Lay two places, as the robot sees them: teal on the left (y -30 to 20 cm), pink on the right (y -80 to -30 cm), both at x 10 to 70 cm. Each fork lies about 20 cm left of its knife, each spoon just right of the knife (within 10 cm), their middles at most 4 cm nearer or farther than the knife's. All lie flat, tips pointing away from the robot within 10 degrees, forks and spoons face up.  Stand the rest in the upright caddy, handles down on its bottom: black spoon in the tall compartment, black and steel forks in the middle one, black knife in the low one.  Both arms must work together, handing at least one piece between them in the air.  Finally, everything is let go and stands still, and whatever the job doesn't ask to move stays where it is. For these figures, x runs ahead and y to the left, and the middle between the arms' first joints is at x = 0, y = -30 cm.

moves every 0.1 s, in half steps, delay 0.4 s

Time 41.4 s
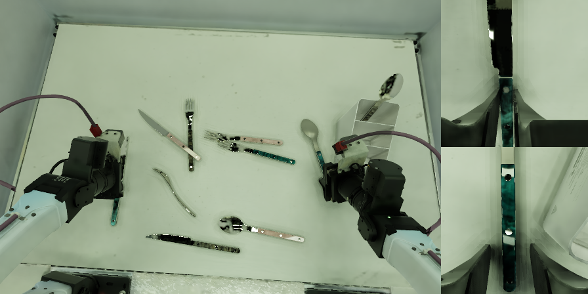C573 R568685283483574565597500525037 L430686278501594534600501495012

L500504497
L500504497
R502500499500502500463 L500504497
R500500497500502500463 L500504497
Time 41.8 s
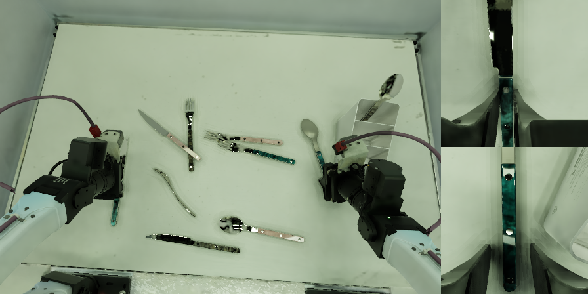C573 R568685283483574565597500525037 L430686278501594535600501495012

R500500497499502498477 L500504497
R500500497499502498489 L500504497
R502500499499502498489 L500504497
R502500499499502498489 L500504497
R502482499 L500504497
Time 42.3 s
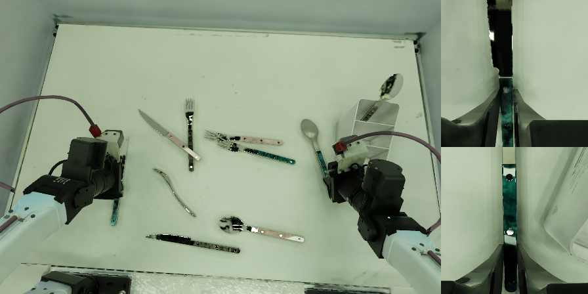C573 R568685283483574565597500525012 L430686278501594535600501495012

R502464499 L500504497
R502436499 L500504497
R502410509 L500504497
R502420517 L500504497
R502448517 L500504497
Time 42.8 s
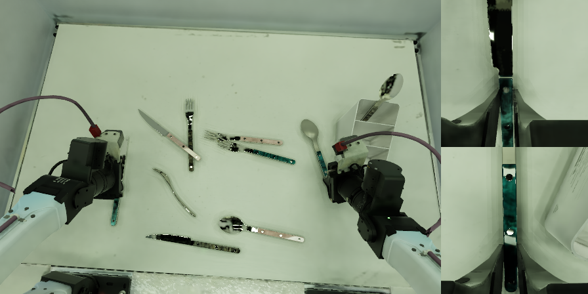C573 R568685282483575564597501525012 L430686278501594535600501495012

R502482506 L500504497
R501496502 L500504497
R502492509 L500504497
R502488514 L500504497
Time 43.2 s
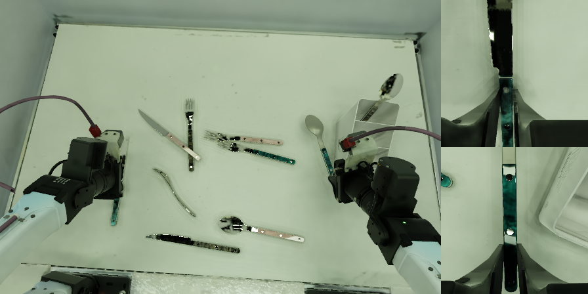C573 R568675282483574566597500524012 L430686278501594535600501495012

R502486517 L500504497
R502486517 L500504497
R501490513 L500504497
R501496507 L500504497
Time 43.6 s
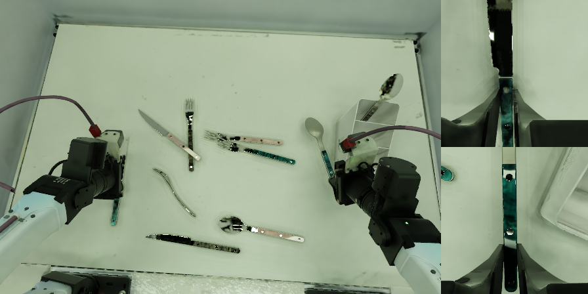C573 R568675280484576563597501524012 L430686278501594535600501495012

L500504497
L500504497
R500498503 L500504497
R500496503 L500504497
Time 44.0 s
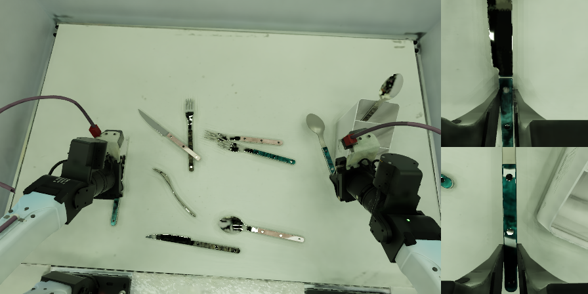C573 R568674282484575564597500524012 L430686278501594535600501495012

R500496503 L500504497497500500519
R500496503 L500504497497500500519
R500496503 L500476497497500500518
R500496503 L503446495
R500496503 L514420504498500491500
